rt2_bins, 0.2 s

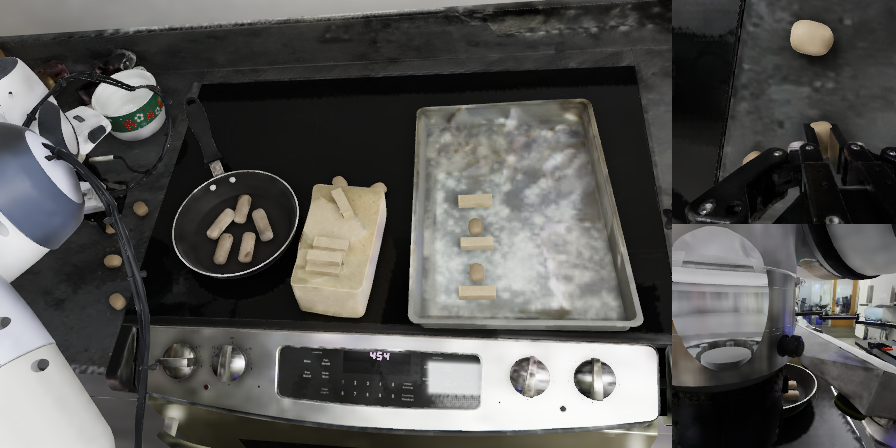R 593 419 13, 1 0 -100, -23 97 0, 15. Camera -4 -208 872, 56 22 -80, 14 -98 -17

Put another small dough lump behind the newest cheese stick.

0 131 113 156 128 127 128 254
